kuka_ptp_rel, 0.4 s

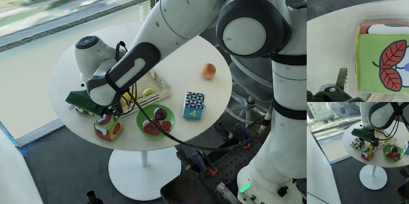R joints 22 23 11 -117 -7 140 100, 506 312 115, -1 0 -100, 88 47 -1, 88. Camera -72 493 879, 53 -37 -76, -57 -82 0

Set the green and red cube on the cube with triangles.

PTP_REL {A1 0.17, A2 2.37, A3 -0.27, A4 0.47, A5 -0.62, A6 1.58, A7 0.80}
